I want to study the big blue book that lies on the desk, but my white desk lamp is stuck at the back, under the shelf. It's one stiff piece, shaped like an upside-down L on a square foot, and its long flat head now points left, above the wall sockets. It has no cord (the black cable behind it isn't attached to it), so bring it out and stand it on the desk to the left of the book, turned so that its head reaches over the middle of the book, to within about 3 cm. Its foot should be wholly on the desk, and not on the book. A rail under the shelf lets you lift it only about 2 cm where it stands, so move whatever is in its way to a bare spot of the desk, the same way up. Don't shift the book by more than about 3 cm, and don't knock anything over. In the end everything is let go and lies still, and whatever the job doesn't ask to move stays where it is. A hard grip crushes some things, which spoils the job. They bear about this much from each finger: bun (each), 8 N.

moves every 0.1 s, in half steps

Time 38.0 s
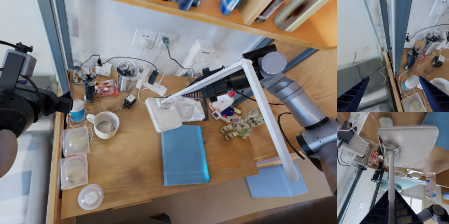C557 R559624334430571492531520407010e646572288 L459623317507558581600499492104e467610206

R472504477500486500491e481498512
R444506457502472500491e462494525
R423506437504460502491e443488533
R415510422506450501491e428482538
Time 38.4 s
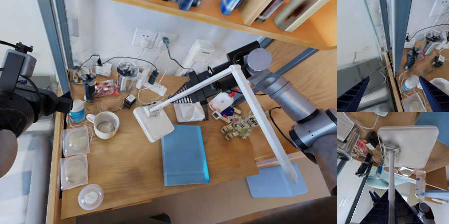C557 R549625325431570480548522415010e640571291 L459623317507558581600499492104e467610206

R418514410510442497491e414474538
R428516407512438495491e406466536
R444518411515438493491e403458529
R463522422517440489491e402452521
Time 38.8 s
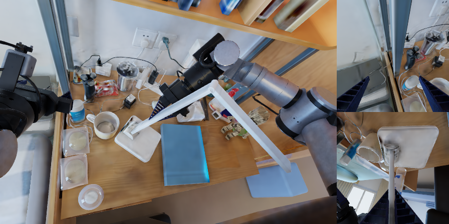C557 R532629303450575456583527451010e618564299 L459623317507558581600499492104e467610206

R482524438517442486491e403450511
R496522457519448486491e409450504
R504518476519456488491e424452497
R511514489517464488491e438460494
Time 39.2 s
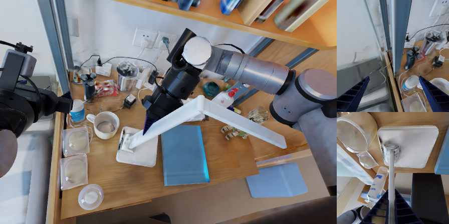C557 R530633294474584452596524488010e601555300 L459623317507558581600499492104e467610206

R512510499515472489491e453470492
R510504505511484493491e472480495
R508502505504496496491e490490497
R506502503
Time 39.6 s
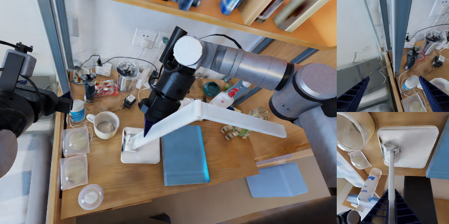C557 R531634294481587454598520499010e595551299 L459623317507558581600499492104e467610206

R504500502
R504500504
R504500504
R504500504
R502500504
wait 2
